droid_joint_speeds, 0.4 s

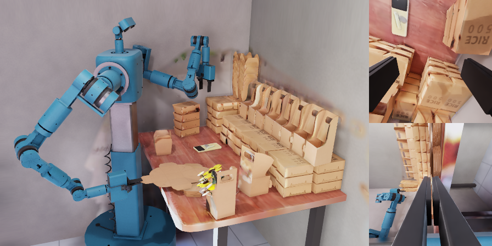R joints 51 -73 52 79 7 53 -106, 134 -264 27, 83 55 0, -1 0 -100, 2. L joints 13 106 54 100 84 -141 33, 422 400 335, 0 0 -100, -66 75 0, 72. Camera 512 -1778 896, -9 93 -34, 99 10 0

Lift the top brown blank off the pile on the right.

[0.01, 0.01, -0.01, -0.01, 0.00, 0.01, 0.01, 0.62, 0.00, 0.00, 0.00, 0.00, 0.00, 0.00, 0.00, 0.00]
